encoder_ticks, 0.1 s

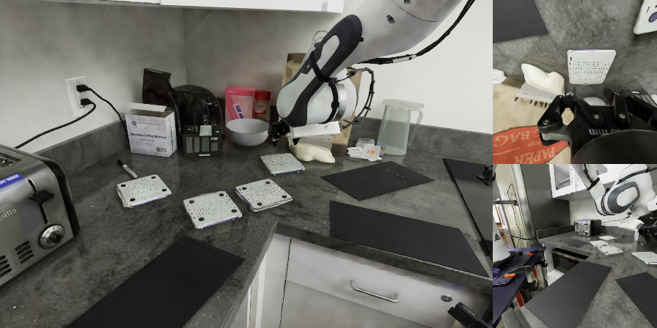R joints -7 48 4 -93 -6 171 1, 804 -44 88, 49 -1 -87, 4 100 1, 67. Camera 42 357 447, 84 -30 -46, -33 -95 3
1964,2595,2093,990,1975,3995,2062,67

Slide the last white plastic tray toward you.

1972,2696,2094,1152,1976,3923,2059,66
